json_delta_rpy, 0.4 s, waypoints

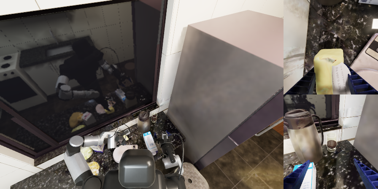R 443 -215 182, 96 16 -25, 17 -99 1, 103. L 437 137 71, 41 -21 -89, -79 -57 -23, 62. Camera -59 -53 1253, 67 0 -74, -1 -100 -2

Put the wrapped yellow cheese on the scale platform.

{"left": {"position": {"x": -60.3, "y": 25.1, "z": 16.2}, "rotation": {"roll": -0.7, "pitch": 0.0, "yaw": -18.8}, "grip": 0.39}}
